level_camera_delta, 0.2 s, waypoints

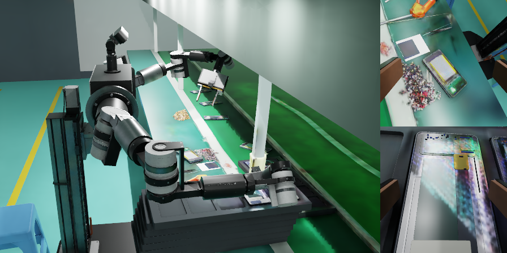R 213 682 1256, -12 64 76, 97 -7 22, 74. L 78 599 2016, -33 71 -62, -94 -24 23, 74. Camera 878, 0 34 94, 100 0 0

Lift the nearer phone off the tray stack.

R502501500500499500499 L499501500499500500500
